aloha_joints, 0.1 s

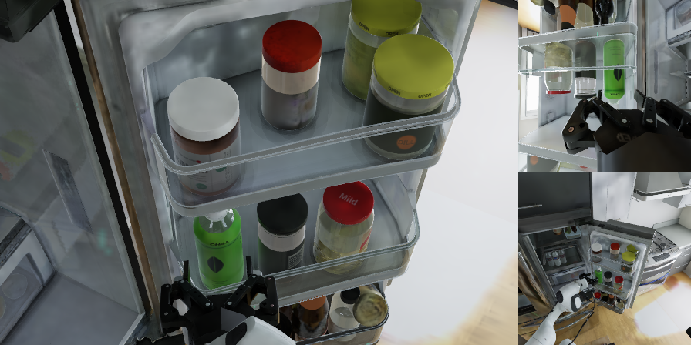R joints -57 -53 22 -148 -12 165 32, 414 -261 459, 56 -75 -37, 80 60 0, 75. Camera 128 88 1329, 30 -47 -83, -84 -54 0
[-0.986, -0.918, 0.391, -2.591, -0.204, 2.872, 0.553, 0.85]

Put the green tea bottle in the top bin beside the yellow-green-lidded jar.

[-1.050, -0.825, 0.419, -2.563, -0.216, 2.958, 0.556, 0.85]
